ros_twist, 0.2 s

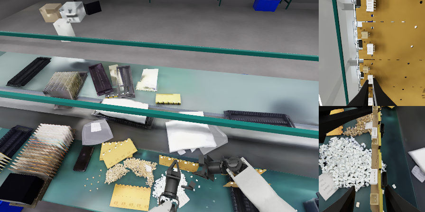R 443 -117 138, 16 76 -63, 98 -21 -1, 39. L 458 -19 187, 97 -25 -2, -2 1 -100, 6. Base. Camera 158 60 965, 66 0 -76, 0 -100 0

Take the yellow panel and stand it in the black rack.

right_twist: {linear: {x: 0.004, y: 0.003, z: -0.007}, angular: {x: 0.00, y: 0.00, z: 0.00}}
right_gripper: {position: 0.040}
left_twist: {linear: {x: 0.005, y: -0.001, z: 0.005}, angular: {x: 0.01, y: -0.01, z: -0.01}}
left_gripper: {position: 0.000}
cmd_vel: {linear: {x: 0.000, y: 0.000}, angular: {z: 0.00}}
